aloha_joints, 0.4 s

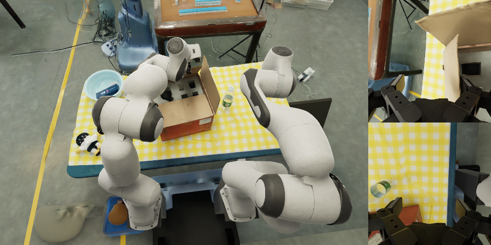R joints -5 -39 -7 -147 -5 107 37, 329 -333 344, -3 0 -100, -100 2 3, 85. L joints -26 12 2 -114 2 160 16, 660 -40 317, 52 -21 -83, -85 -13 -50, 85. Camera -194 36 1192, 48 -2 -88, -8 -100 -1
[-0.446, 0.205, 0.033, -1.990, 0.033, 2.793, 0.274, 1.00, -0.096, -0.680, -0.124, -2.563, -0.086, 1.863, 0.644, 1.00]

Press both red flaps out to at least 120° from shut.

[-0.416, 0.235, 0.069, -1.866, 0.072, 2.650, 0.303, 1.00, -0.096, -0.680, -0.124, -2.563, -0.086, 1.863, 0.644, 1.00]
